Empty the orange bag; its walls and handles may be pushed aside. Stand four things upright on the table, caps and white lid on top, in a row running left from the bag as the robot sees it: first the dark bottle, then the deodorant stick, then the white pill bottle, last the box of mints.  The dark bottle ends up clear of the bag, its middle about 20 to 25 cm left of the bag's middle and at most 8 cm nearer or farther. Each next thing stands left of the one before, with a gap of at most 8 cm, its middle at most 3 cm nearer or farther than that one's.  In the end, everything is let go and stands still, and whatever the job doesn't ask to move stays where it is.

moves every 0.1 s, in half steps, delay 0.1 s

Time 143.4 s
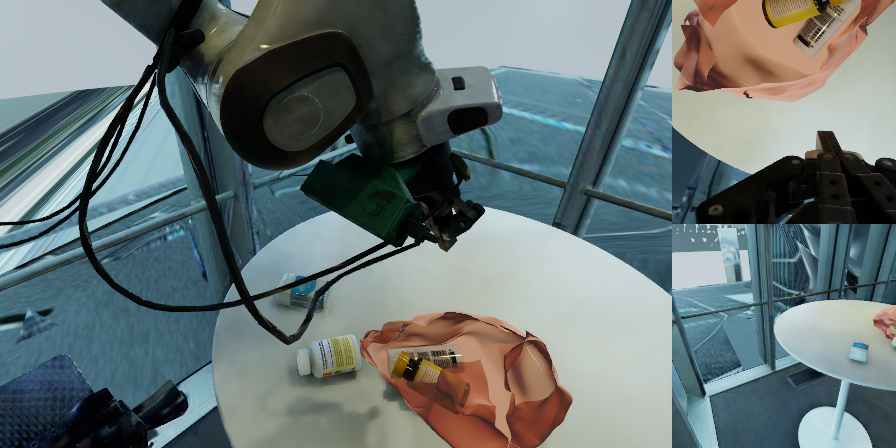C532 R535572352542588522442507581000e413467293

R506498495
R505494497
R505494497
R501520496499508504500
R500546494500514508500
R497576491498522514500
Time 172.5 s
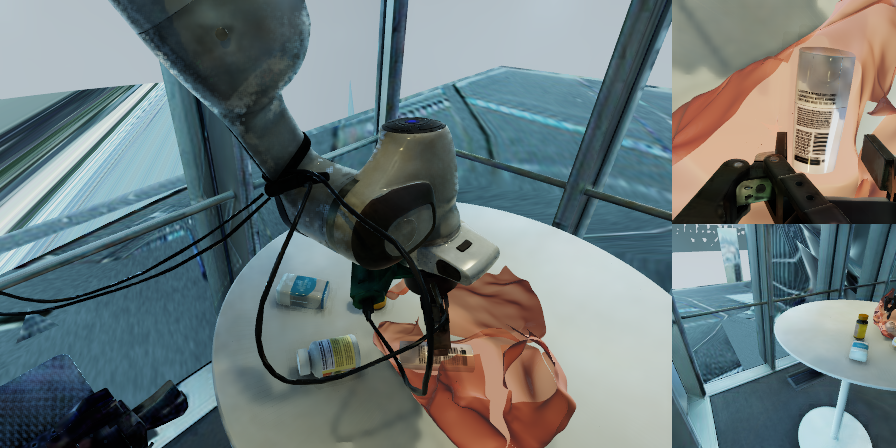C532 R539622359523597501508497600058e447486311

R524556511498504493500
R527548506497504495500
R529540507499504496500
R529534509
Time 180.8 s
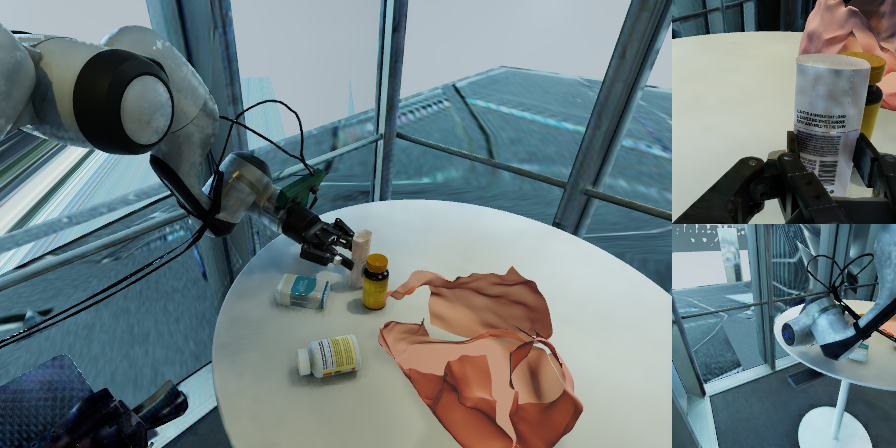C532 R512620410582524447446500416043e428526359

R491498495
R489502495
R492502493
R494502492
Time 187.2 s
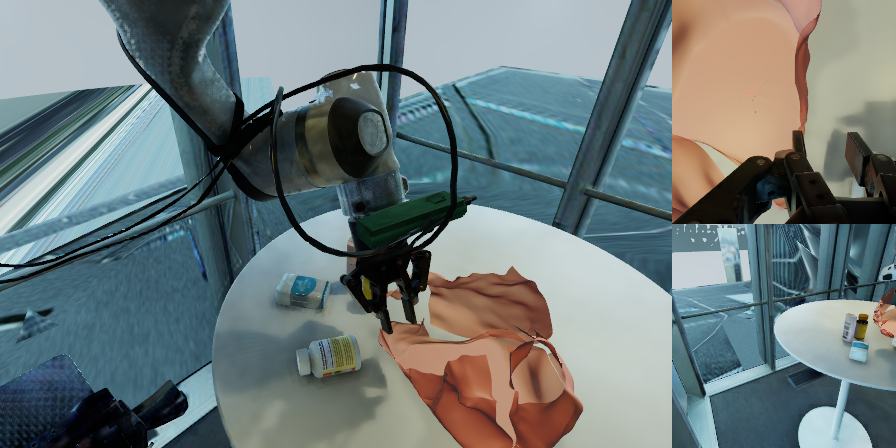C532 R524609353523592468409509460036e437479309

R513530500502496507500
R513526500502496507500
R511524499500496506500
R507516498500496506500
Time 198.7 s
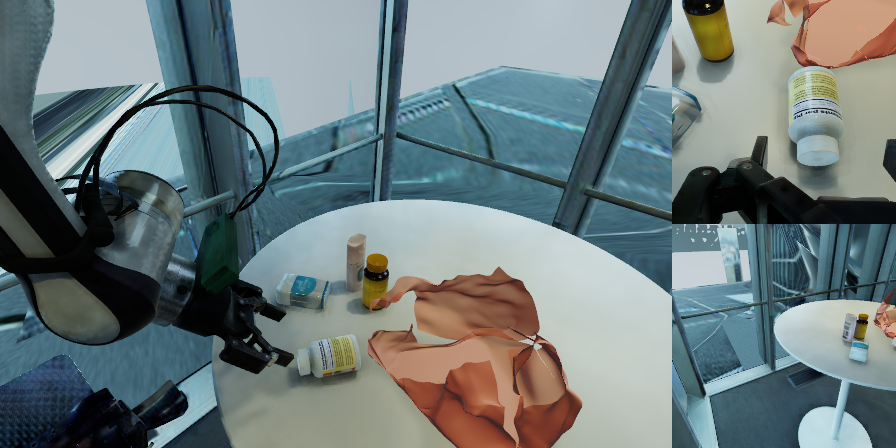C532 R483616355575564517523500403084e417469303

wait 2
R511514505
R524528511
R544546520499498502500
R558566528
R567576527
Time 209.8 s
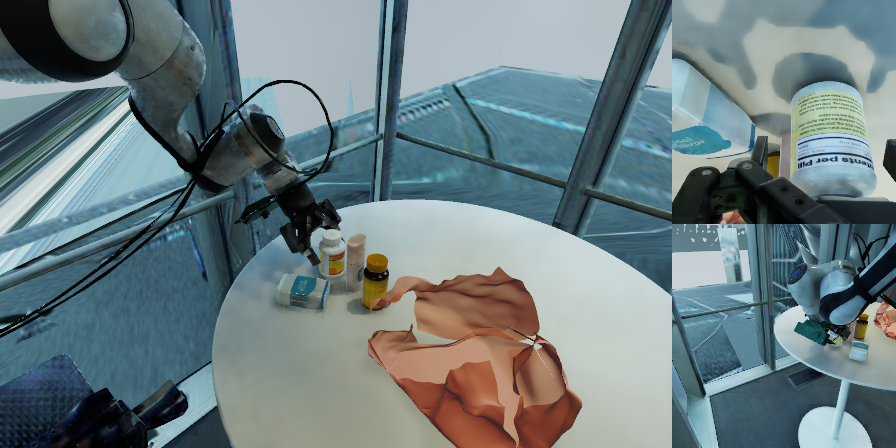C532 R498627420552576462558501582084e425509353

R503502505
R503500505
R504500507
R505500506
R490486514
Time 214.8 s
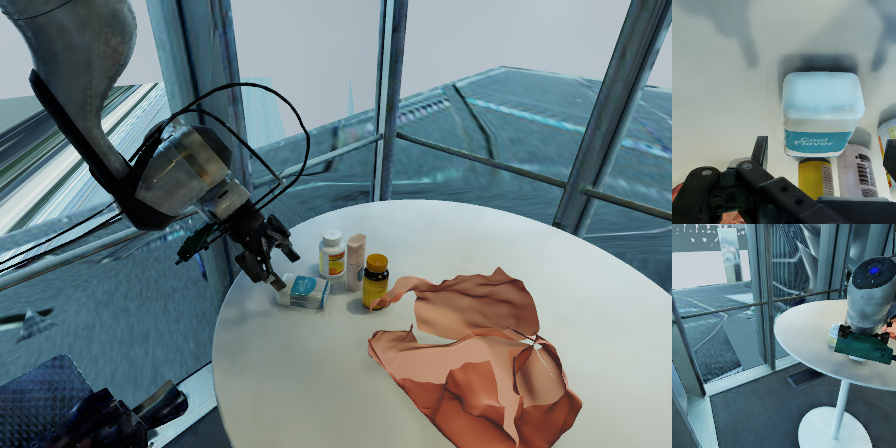C532 R481626400561578487521500598084e417485336

R535548496
R527536500
R517522505
R510512507
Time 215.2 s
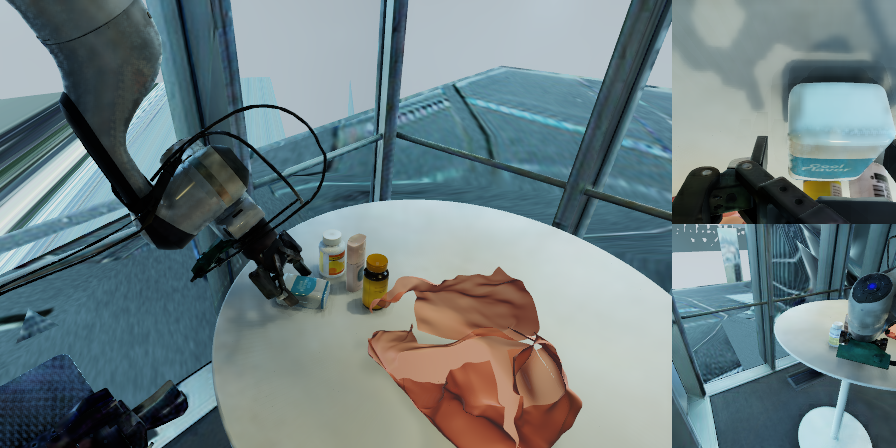C532 R485632398561578486521501598084e419489340

R506506508502498501460
R505504506502498501460
R503504503501498502460
R503504503501500502460
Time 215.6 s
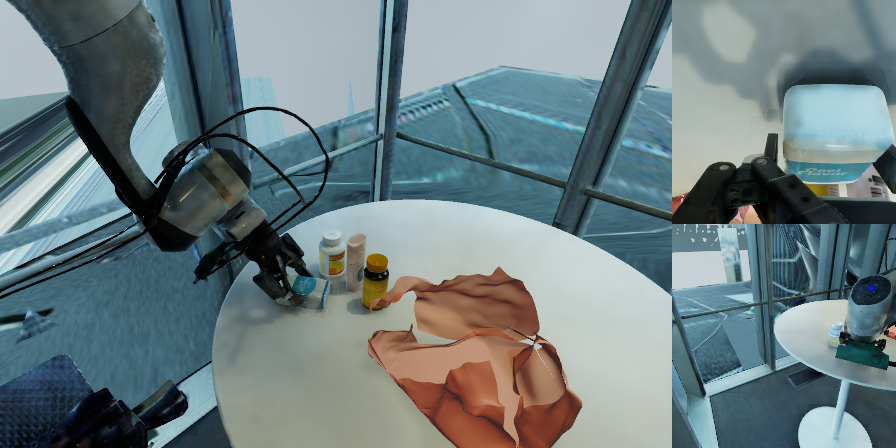C532 R485632399561578487521500598060e420490340

R502504501499500502460
R500504500499500502460
R498504501499498502460
R496504501499498502460
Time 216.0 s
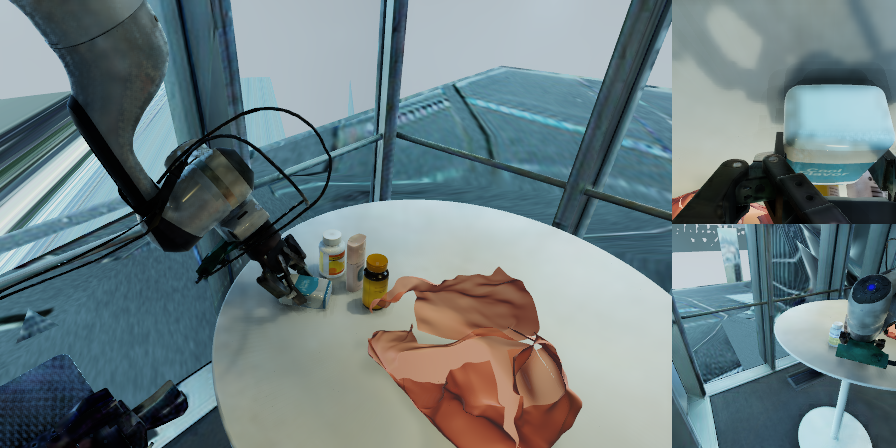C532 R486632399561579487521500598059e420490340

R496504501
R496504499
R496504499
R496504499
R492480493
R487454488
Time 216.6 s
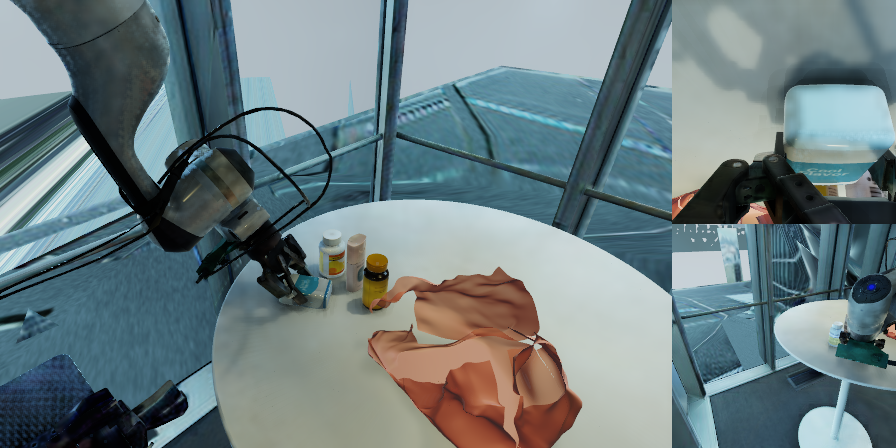C532 R486632399560579487521500598059e420489339

R469428499489492503490
R456402508477484506490
R444396519466478509490
R438400527458474508490
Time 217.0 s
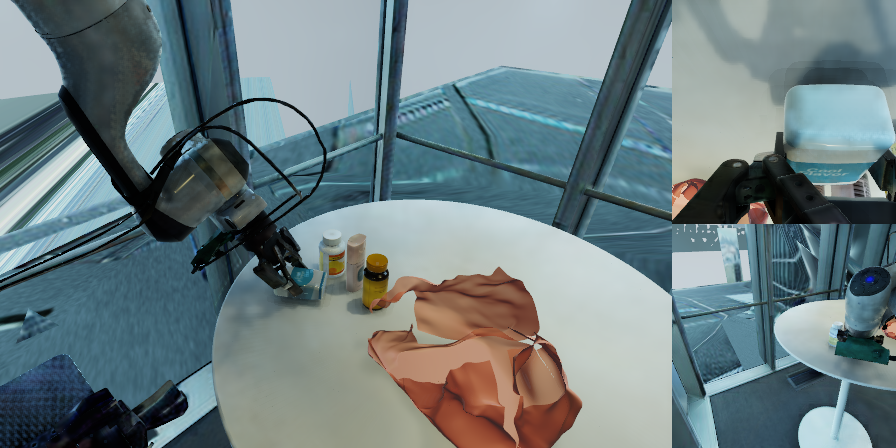C532 R482626403559580487512507599059e419487338

R442416535455472510490
R449430539453472509490
R458446542451472510490
R466456544451472510490
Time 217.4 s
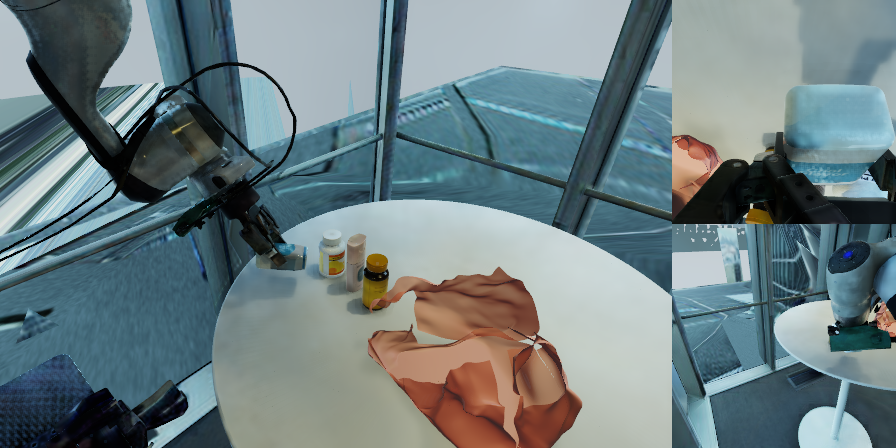C532 R473616410558579480495527596059e416485336

R475472547451470510490
R483484549451470510490
R491494550449472510490
R497500551449472510490
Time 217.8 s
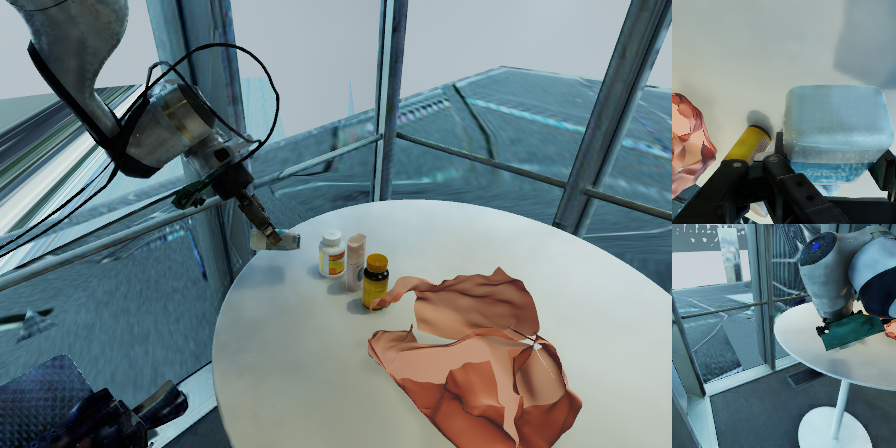C532 R470613417558577474477547585059e416489341

R498502554449472510490
R500504554448472512490
R498502556448472512490
R498500556450472512490
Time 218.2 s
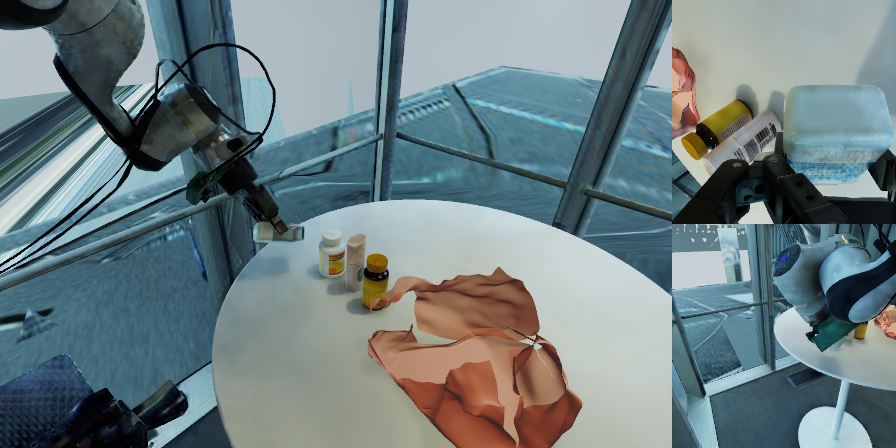C532 R472614425559573467461563567059e417499349

R495500557450472512490
R495500557451472510490
R493498557452474508490
R494498555454474507490
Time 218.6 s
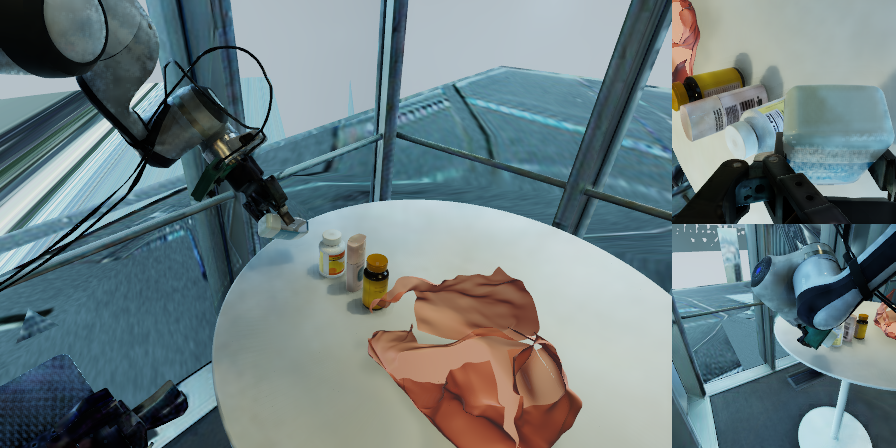C532 R473616433561569461447572545059e417509356

R492494539438452525490
R492490525421430541490
R494484513407412553490
R496478505401402560490
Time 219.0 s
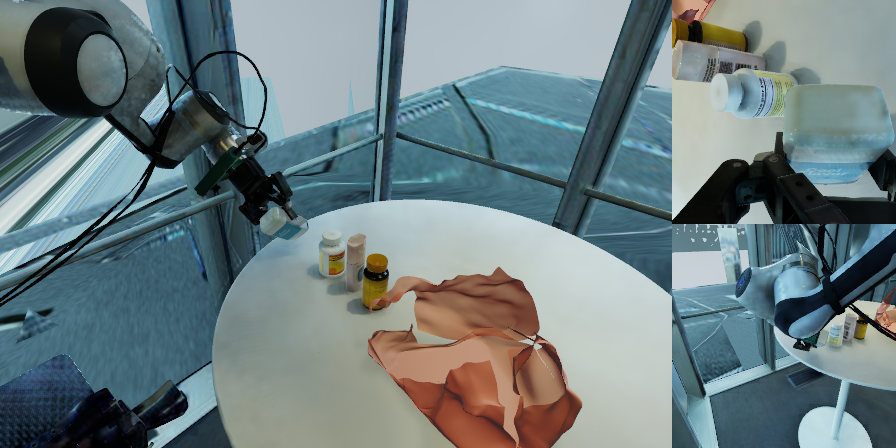C532 R472618438562566458427569501059e416518360

R496478499400402562490
R497478497424428546490
R495480494422426545490
R514486488437442535490
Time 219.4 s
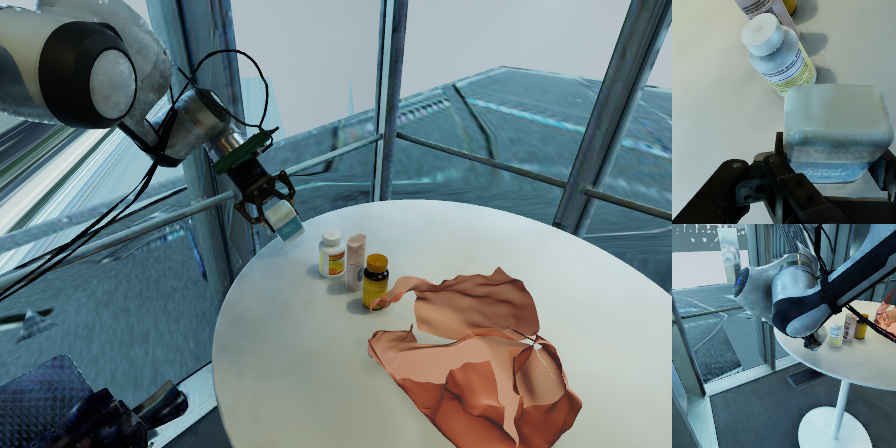C532 R473618439562566458424535445059e418520360

R533492481448452528490
R530492482466472515490
R537494482474478511490
R534494485478480510490
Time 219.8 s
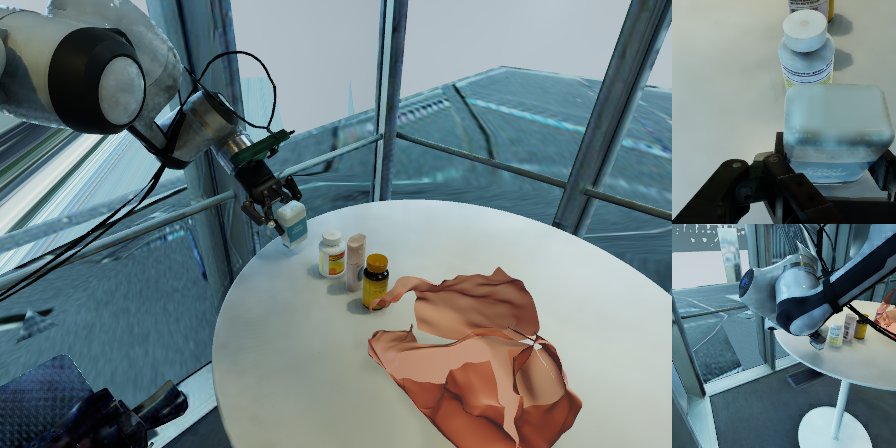C532 R478618436562565456434512426059e421521360

R526494489481482507490
R519500491486486506490
R512504495488488505490
R507506496491490503490
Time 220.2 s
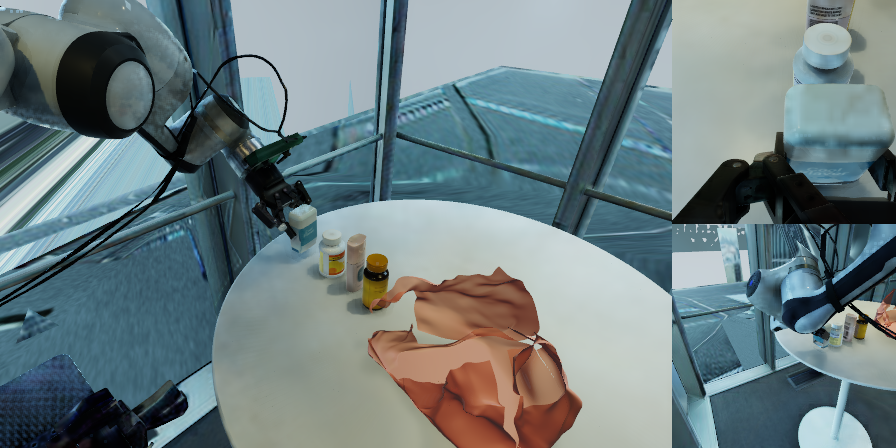C532 R483620434561565455439502421059e423522359

R507506498493490502490
R502506501496492499490
R499506502496494499490
R496508501
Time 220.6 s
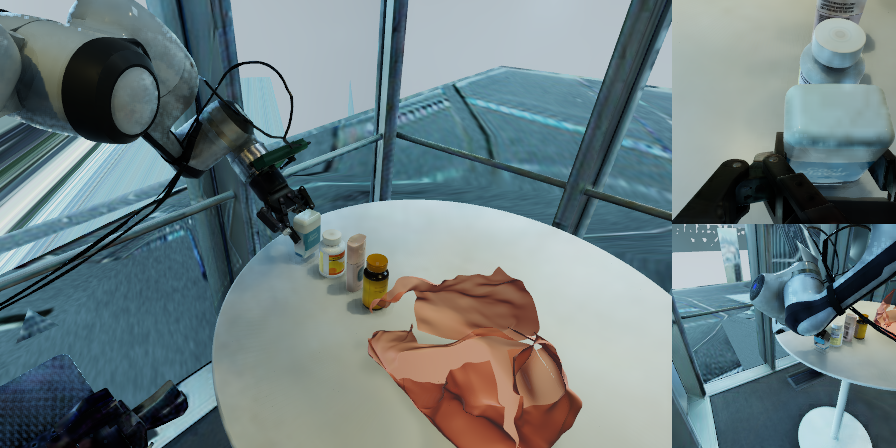C532 R485623434561565456442500419059e424523359

R493504502
R495498503
R494490505
R496486505
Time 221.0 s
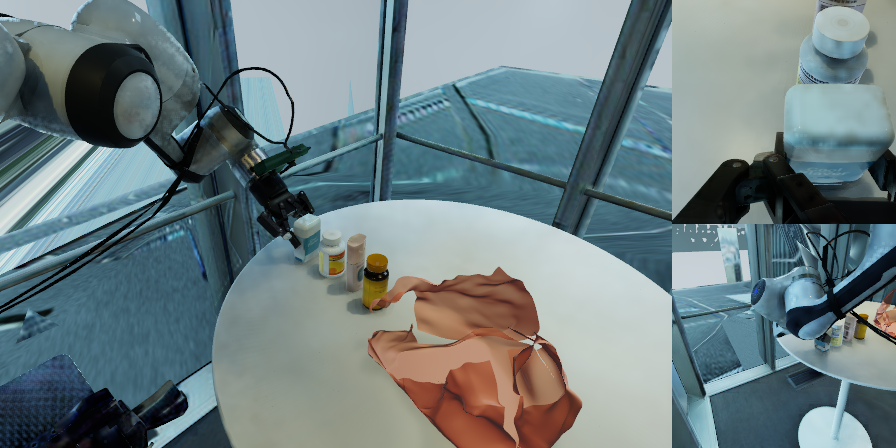C532 R484625433561565455442499419059e425524360

R496486505
R496486505
R494486505
R494486505
R496488501
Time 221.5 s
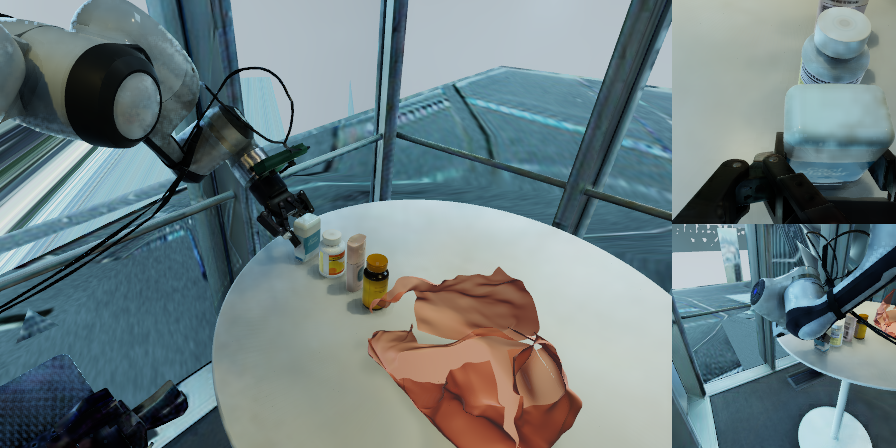C532 R484624434562565456443499418059e424524360

R499490498
R502492494
R504492493
R502494492
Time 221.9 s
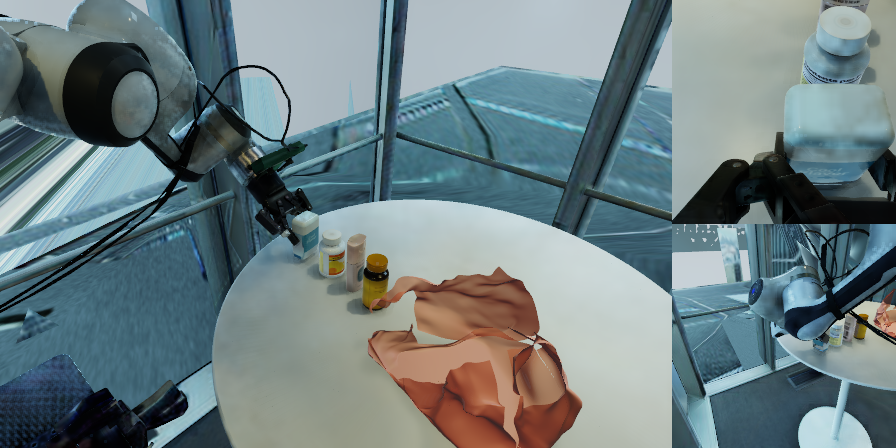C532 R484623435563565456443500418059e424524360

R500496492
R498498493
R495500494
R495500494
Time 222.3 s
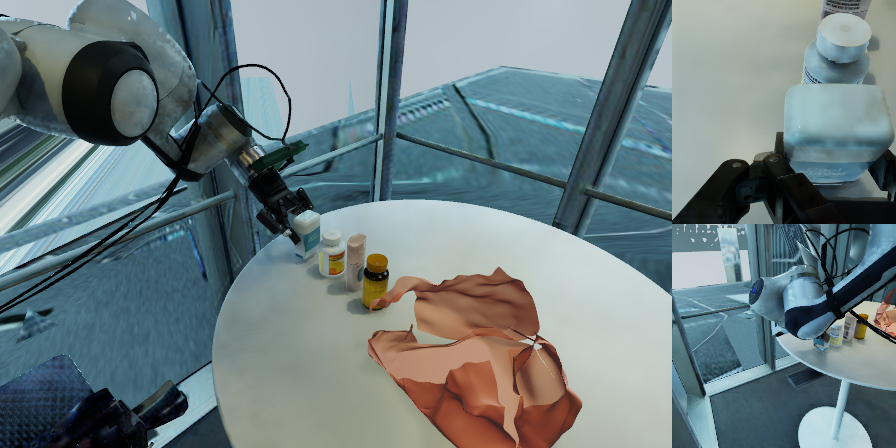C532 R484623435563564456443499418059e424524360

R497500497
R497500497
R499500498
hold
R499508498
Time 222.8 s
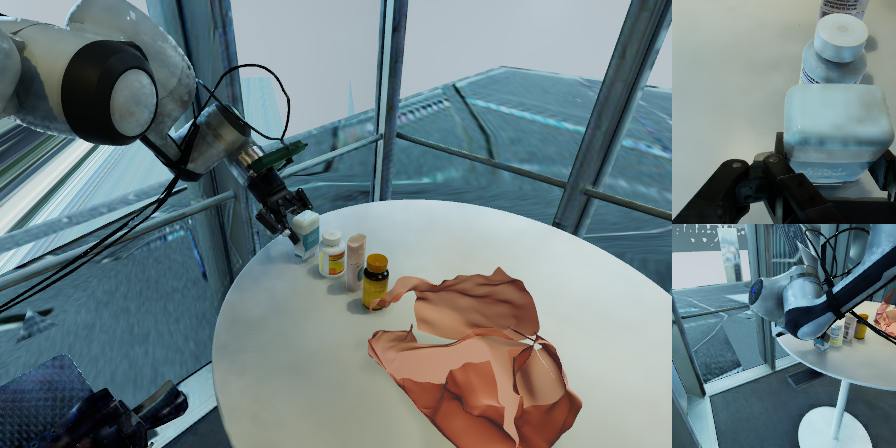C532 R484623434563564456443499418059e423523360

R501516498
R500518500
R499520502
R501518504502502501528
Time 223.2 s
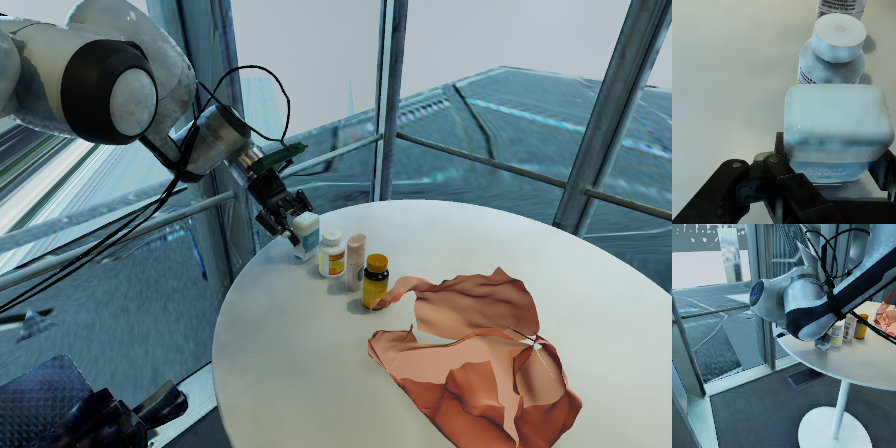C532 R484623433563563455443498418059e423523360

R500516506504502501528
R500514508504502499528
R500516508504502501521
R500516508504502501511
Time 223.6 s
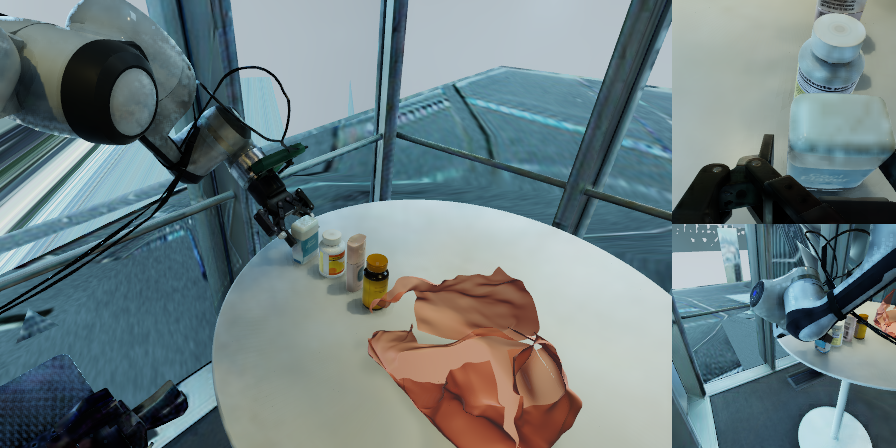C532 R484624433563563455443498418085e423523360

R500516508
R500516508
R500514508
R499512510
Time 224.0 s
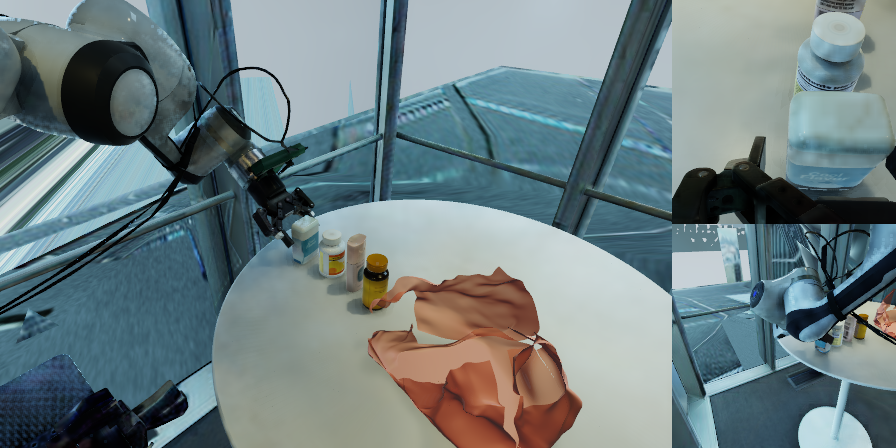C532 R484624433563563455443498418087e423524360

R499508510
R500504508
R500502506
hold
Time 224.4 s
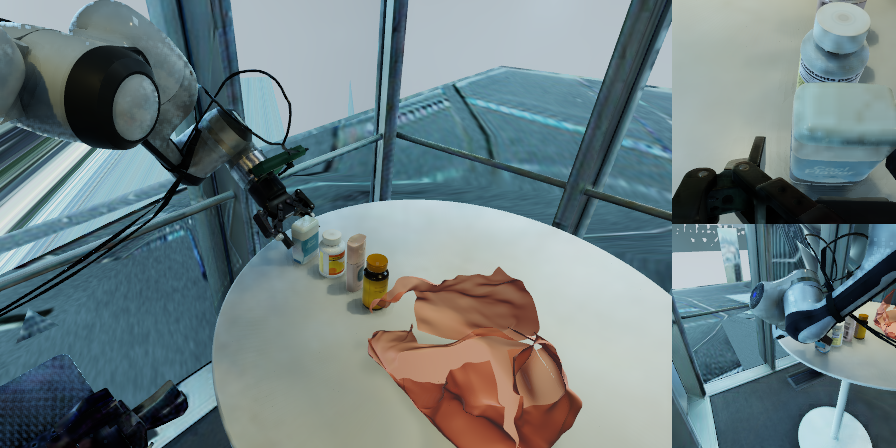C532 R484625434562564455442499418087e423525360

R484482512
R469466520
R443434535
R424404544
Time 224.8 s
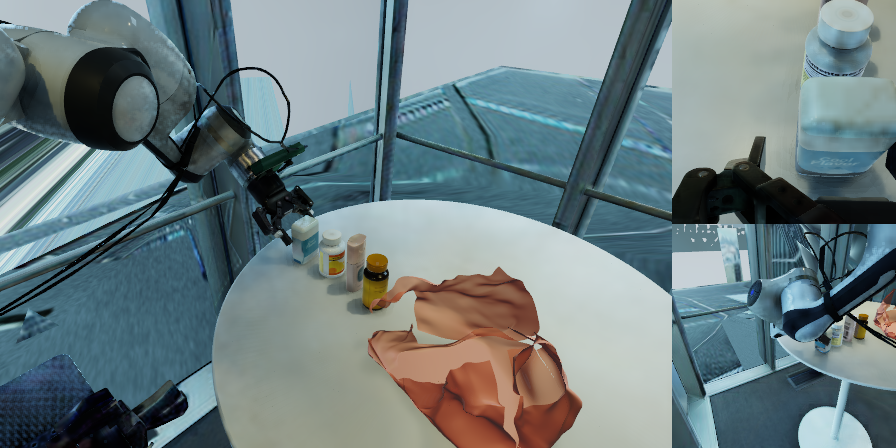C532 R482623438562565457442501418087e421525361

R426382538
R437370529494498500500
R458382515493498502500
R477398501493500502500
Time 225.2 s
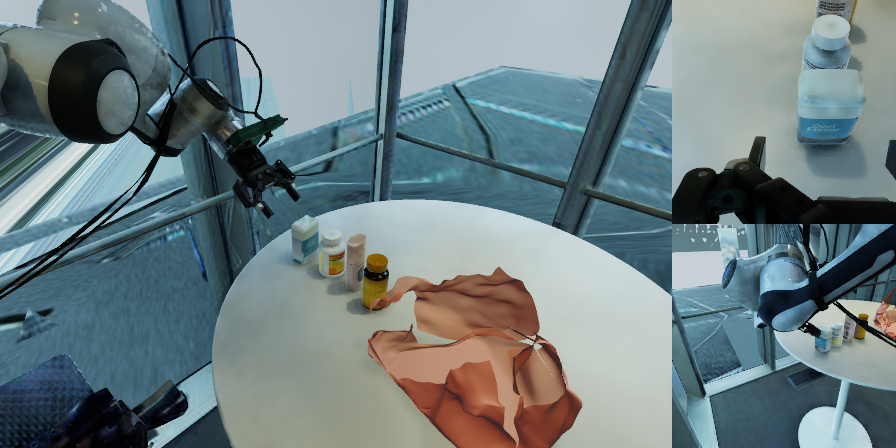C532 R471608446564565458443504418087e416524362

R490434491491500503500
R496462484491500503500
R499482481491500503500
R498488480491500503500
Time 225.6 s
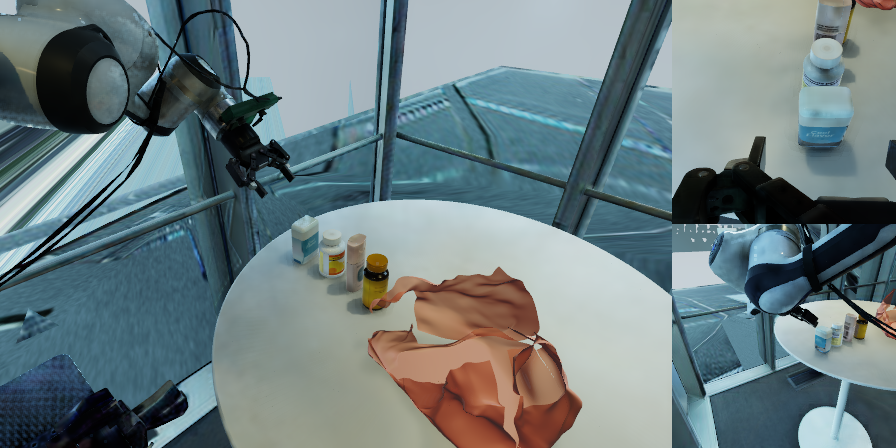C532 R470601447564565458443503418087e414522362

R498488480491500503500
R499488483491500503500
R498490487493500502500
R498492491
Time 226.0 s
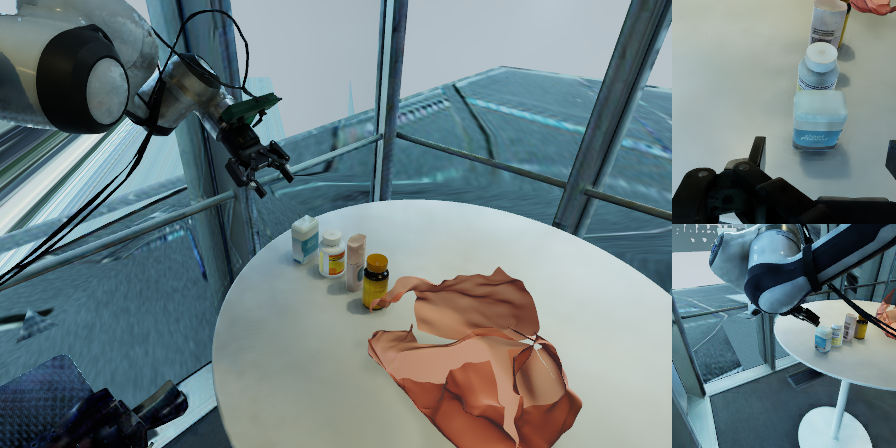C532 R470600445563564456443500418087e414522362

R499494496
R501496496
R502496499
R502496499
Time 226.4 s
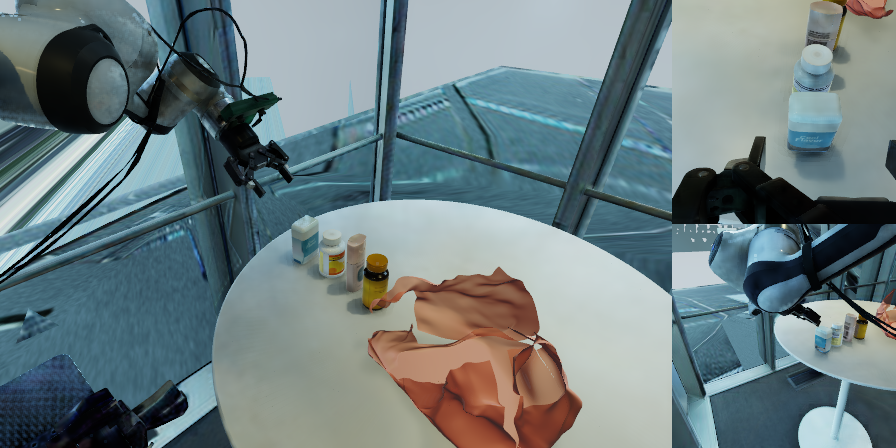C532 R469599445563564455442499418087e414522362

hold
hold
hold
hold
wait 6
